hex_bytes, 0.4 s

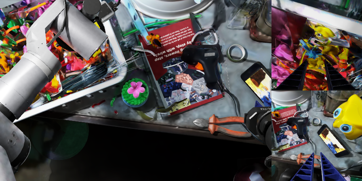R 294 896 128, -4 82 57, 100 0 6, 17. L -162 995 314, -11 96 24, 60 26 -76, 43. Camera 1062, 0 98 17, 100 0 0

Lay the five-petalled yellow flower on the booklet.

800800800800800800D378218087E78067FF7F89BA
